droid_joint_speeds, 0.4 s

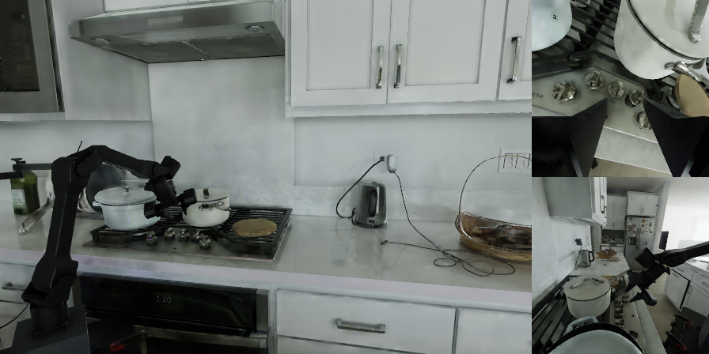R joints 35 107 84 -30 -5 -33, 398 291 124, 46 41 -79, 86 -42 28, 50. Camera 78 -829 456, 53 83 -17, 84 -54 -1

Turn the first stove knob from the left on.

[0.49, -0.17, -0.49, 0.36, 0.24, 0.91, 0.42]
